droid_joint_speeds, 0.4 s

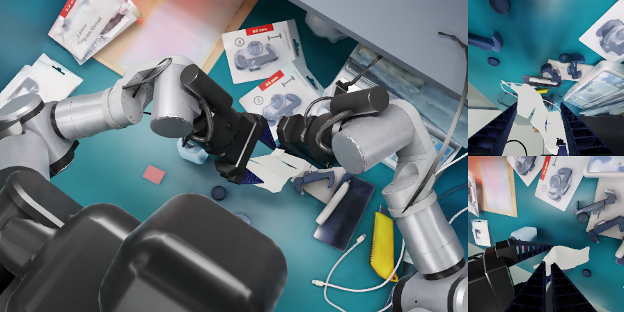R joints -65 -38 42 -98 -82 86 -32, 351 6 199, -3 44 -90, 8 -89 -44, 9. L joints -28 37 -25 -121 63 82 -63, 316 19 151, 10 -55 -83, 98 17 0, 66. Camera 87 -59 1286, 18 12 -98, 55 -84 0

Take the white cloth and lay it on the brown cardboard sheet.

[0.00, 0.00, 0.00, 0.00, 0.00, 0.00, 0.00, 1.00, 0.02, 0.02, 0.01, 0.00, 0.01, -0.02, 0.03, 1.00]
